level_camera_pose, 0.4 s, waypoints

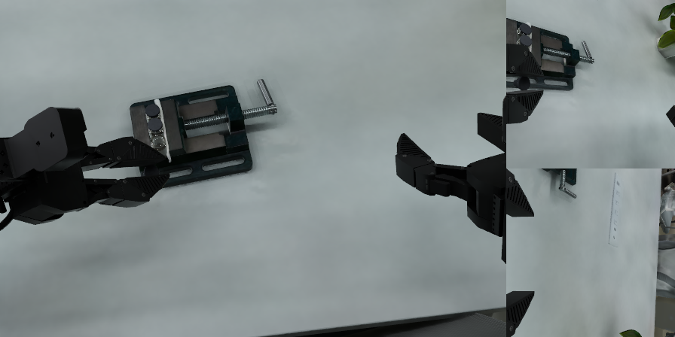R 216 636 359, -23 59 77, 96 0 29, 90. L -119 669 326, 61 68 40, 27 29 -92, 18. Camera 771, 0 90 44, 100 0 0
R554659340477559577596500529090 L470667331561568540527529408018

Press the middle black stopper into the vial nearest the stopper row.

R540659342465561571590499545021 L470667334560561551546526415003
